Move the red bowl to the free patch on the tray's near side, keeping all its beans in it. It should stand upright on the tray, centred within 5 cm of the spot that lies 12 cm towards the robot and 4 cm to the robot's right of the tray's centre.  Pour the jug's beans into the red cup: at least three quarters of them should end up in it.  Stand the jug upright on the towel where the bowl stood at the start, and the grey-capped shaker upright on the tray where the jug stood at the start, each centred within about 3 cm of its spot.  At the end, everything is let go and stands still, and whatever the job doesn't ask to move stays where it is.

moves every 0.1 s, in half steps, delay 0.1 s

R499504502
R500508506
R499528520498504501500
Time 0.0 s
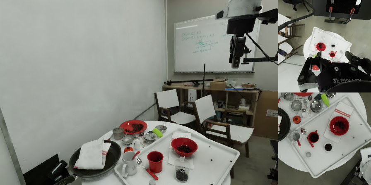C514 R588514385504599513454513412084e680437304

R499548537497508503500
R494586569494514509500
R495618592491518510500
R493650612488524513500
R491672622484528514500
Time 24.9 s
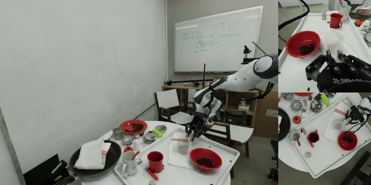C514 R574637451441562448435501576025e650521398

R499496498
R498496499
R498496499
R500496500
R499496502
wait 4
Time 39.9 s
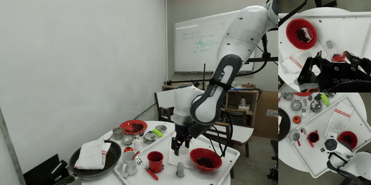C514 R547619400500600500422500438083e613468363

R498506501
R498506501
R495506503
R495506503
R495506503
R495506503
R495506503
R495506503
R495506503
R495506503
R495504503
R495502503
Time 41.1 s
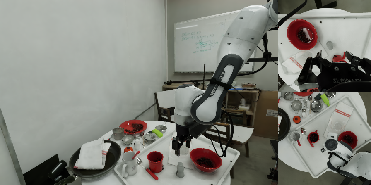C514 R547620400500600499422500438083e613468363

R495500503
hold
hold
hold
hold
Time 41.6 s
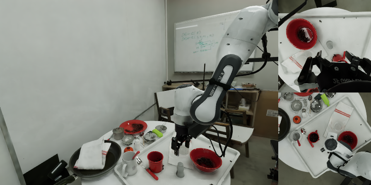C514 R547620400500600500422500438083e613468363

hold
hold
hold
hold
hold
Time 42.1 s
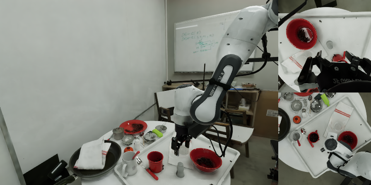C514 R547620400500600500422500438083e613468363

hold
hold
hold
hold
hold
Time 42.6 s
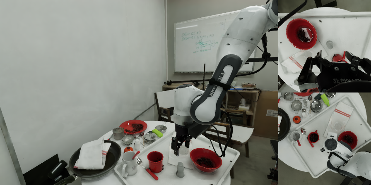C514 R547620400500600500422500438083e613468363

done
